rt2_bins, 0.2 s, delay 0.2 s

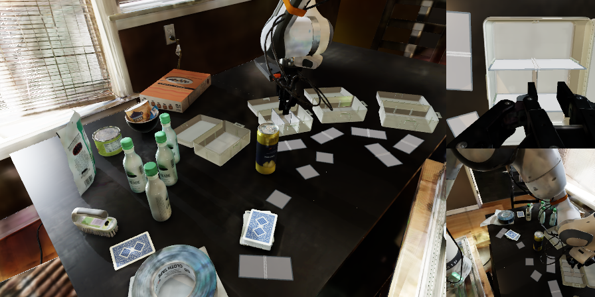R 546 -306 68, 3 0 -100, 78 -62 3, 29. Camera 195 495 546, 49 -63 -60, -80 -60 -3

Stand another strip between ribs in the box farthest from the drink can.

0 105 124 128 128 129 138 129
